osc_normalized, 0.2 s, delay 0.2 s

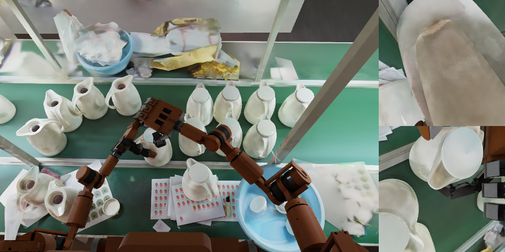R 531 108 232, -11 -18 -98, -99 -8 13, 90, tips -130 -40 141, -194 -140 124, -172 -172 123, -146 -198 111. L 518 140 126, -49 -76 -42, 76 -14 -63, 89, tips -127 32 146, -188 153 115, -162 182 115, -131 202 103. Camera 27 -47 1271, 47 2 -88, 1 -100 -2

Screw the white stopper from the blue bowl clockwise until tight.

[0.027, -0.011, -0.018, 0.012, -0.026, 0.040, -0.55, 0.000, 0.000, 0.000, 0.000, 0.000, 0.000, 0.000, 0.000, 0.000, 0.000, 0.000, 0.000, 0.000, 0.000, 0.000, 0.000, 0.000, 0.000, -0.44, 0.000, 0.000, 0.000, 0.000, 0.000, 0.000, 0.000, 0.000, 0.000, 0.000, 0.000, 0.000]
